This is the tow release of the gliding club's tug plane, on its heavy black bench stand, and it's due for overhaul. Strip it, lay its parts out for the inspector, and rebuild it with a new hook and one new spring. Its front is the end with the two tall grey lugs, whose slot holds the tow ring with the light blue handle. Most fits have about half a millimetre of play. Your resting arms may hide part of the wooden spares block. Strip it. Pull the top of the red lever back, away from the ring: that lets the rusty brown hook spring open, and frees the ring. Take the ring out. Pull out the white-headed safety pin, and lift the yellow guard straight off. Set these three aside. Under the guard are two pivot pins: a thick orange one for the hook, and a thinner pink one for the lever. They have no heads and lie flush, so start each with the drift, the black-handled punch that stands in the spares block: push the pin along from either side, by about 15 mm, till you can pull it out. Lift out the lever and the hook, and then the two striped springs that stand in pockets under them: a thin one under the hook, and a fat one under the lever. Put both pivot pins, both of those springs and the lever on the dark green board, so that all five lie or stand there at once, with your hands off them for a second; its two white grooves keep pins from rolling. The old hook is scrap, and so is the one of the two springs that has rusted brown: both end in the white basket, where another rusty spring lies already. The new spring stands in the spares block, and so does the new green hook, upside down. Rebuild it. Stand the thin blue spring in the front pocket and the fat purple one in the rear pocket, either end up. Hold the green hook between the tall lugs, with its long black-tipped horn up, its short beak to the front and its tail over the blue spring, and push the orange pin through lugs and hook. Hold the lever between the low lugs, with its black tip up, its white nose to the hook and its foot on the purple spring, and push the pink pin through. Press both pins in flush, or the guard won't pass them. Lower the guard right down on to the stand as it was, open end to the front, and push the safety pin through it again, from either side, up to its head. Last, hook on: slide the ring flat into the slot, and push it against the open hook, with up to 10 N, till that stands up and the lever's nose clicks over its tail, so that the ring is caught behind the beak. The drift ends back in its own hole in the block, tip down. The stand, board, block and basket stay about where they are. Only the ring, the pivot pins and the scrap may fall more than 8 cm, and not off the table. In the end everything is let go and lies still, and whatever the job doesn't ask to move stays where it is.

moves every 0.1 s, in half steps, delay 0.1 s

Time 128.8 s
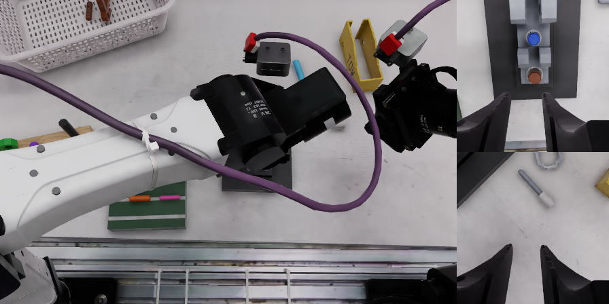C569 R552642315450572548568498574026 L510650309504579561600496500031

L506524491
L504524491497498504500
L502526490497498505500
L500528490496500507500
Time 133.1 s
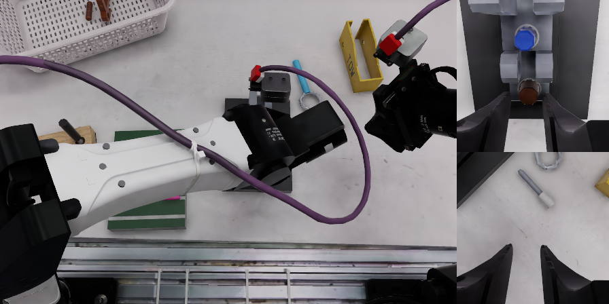C569 R552642315450572548568498574026 L512667308500582558600499501031

L504504509
L502504509
L503502505
L502502502
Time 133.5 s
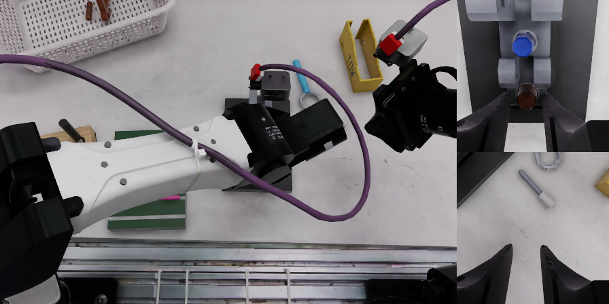C569 R552642315450572548568498574026 L512667309500581558600498502031

hold
hold
hold
hold
L500500500500502500479
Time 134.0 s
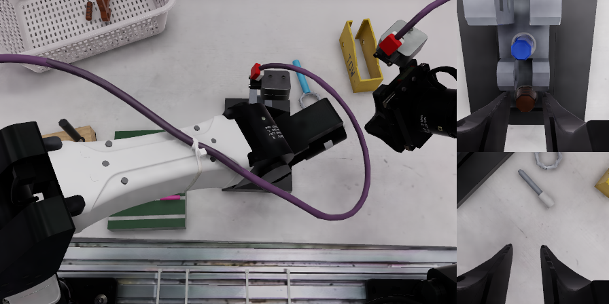C569 R552642315450572548568498574026 L512667309501581558600498502031

L500500500500502500479
L500500500500500500485
L500498498500500498495
L500500498500500498495
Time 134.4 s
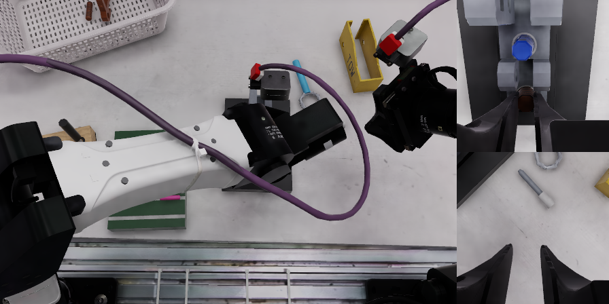C569 R552642315450572548568498574026 L512667309500581559600498502015

L500500498500500498495
L500484498498500500504
L500470498
L500456498
L500444498
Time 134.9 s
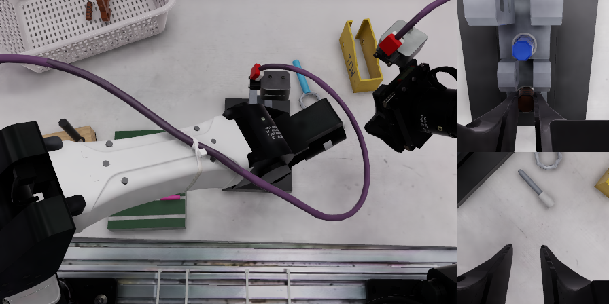C569 R552642315450572548568498574026 L512667309500581559600498502015

L498432500
L498424500
L484406501501506496500
L471394504501510496500
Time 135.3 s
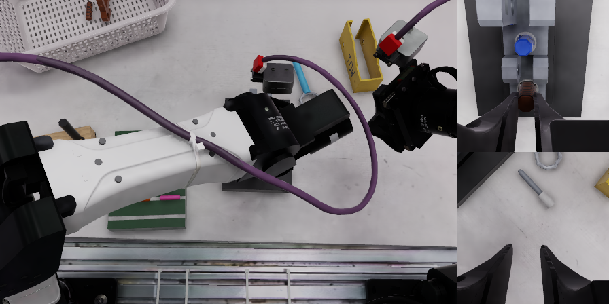C569 R552642315450572548568498574026 L512662310499582558600499502015

L441376509501518496500
L426362514501526494500
L409358517501534494500
L401364515500540498500
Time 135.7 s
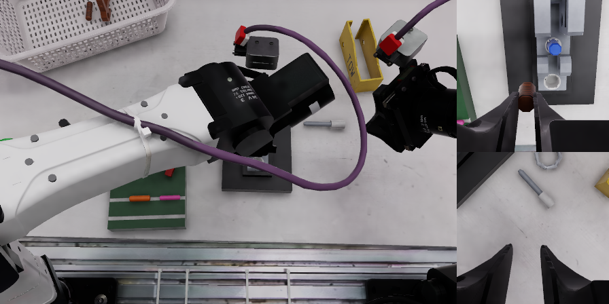C569 R552642315450572548568498574026 L504649313503581559600499497015

L394382510500546500500
L391398507497552504500
L399430506498552502500
L408456502498552502500
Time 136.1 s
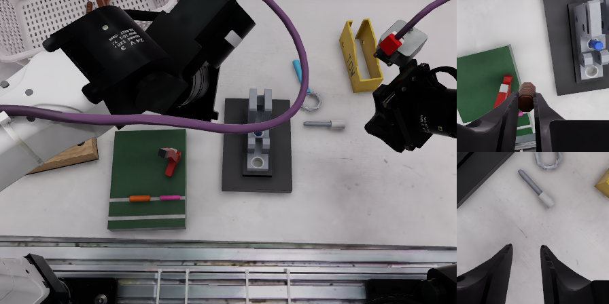C569 R552642315450572548568498574026 L486632318511580559599498483015

L433478497498546500500
L453516493498542500500
L468540498498538498500
L476550499501534494500
